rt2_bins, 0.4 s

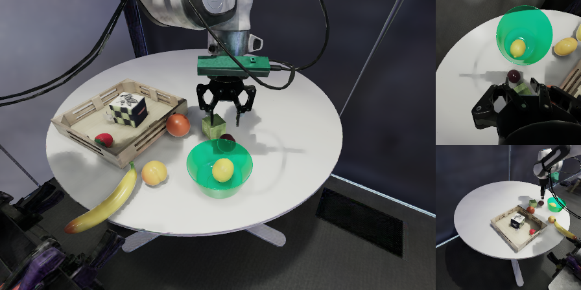R 630 -209 105, -18 -10 -98, -51 86 0, 62. Camera 243 -423 463, 61 37 -71, 53 -85 1

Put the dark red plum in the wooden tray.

0 134 130 123 128 129 129 76
